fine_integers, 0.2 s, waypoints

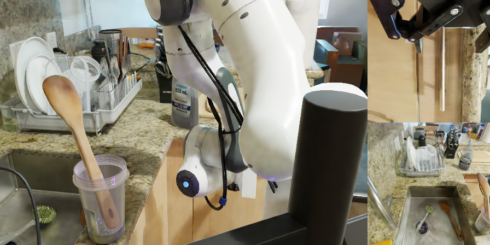R 447 -241 88, 44 -86 -27, 24 -18 95, 89. Camera -348 383 644, 83 -41 -39, -44 -90 0
44722,-24093,8793,17644,5528,2341,8862

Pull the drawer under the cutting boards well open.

45313,-25244,8327,17647,5526,2335,4897
